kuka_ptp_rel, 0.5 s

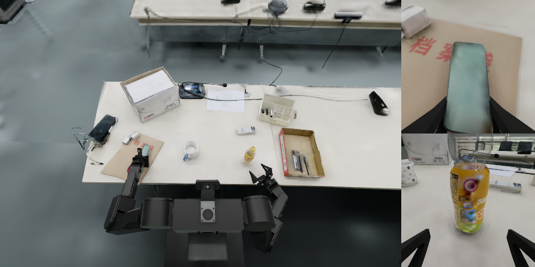R joints 12 15 -36 -88 -12 65 0, 334 -327 70, 85 50 -14, 51 -86 0, 91. L joints -1 -42 -10 86 42 0 -28, 439 406 30, 78 -7 -62, -8 -100 0, 40. Camera -127 28 1358, 49 0 -87, 0 -100 0

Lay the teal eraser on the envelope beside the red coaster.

R: PTP_REL {A1 -0.59, A2 -0.10, A3 0.40, A4 0.31, A5 0.37, A6 -0.30, A7 0.12}
R: GRIP(92.1)
L: PTP_REL {A1 -0.03, A2 0.19, A3 0.19, A4 0.05, A5 -0.01, A6 0.22, A7 0.22}
L: GRIP(65.5)
